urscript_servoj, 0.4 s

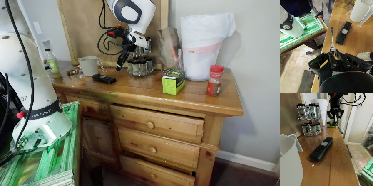R joints 14 -1 1 -137 22 110 33, 344 178 116, -45 26 -85, 50 87 0, 21. Camera 227 -579 348, 25 85 -46, 94 -32 -8
servoj([0.2443, -0.0229, 0.0102, -2.3899, 0.3839, 1.9284, 0.5723])
rq_move(195)

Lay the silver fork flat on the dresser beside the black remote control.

servoj([0.1484, 0.2225, -0.0585, -2.3441, 0.5182, 1.9510, 0.4560])
rq_move(255)
